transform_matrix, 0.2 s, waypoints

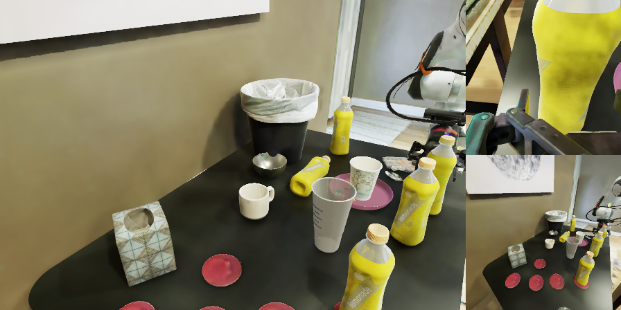R 286 -331 94, -12 86 -50, 99 12 -3, 87. Camera 219 573 564, 61 -65 -46, -75 -66 -5
matrix: -0.033 0.992 -0.124 0.286 0.498 0.124 0.858 -0.331 0.866 -0.034 -0.498 0.094; gripper: 0.087

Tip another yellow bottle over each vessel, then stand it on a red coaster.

matrix: -0.060 0.993 -0.100 0.281 0.522 0.117 0.845 -0.307 0.851 -0.001 -0.525 0.090; gripper: 0.088
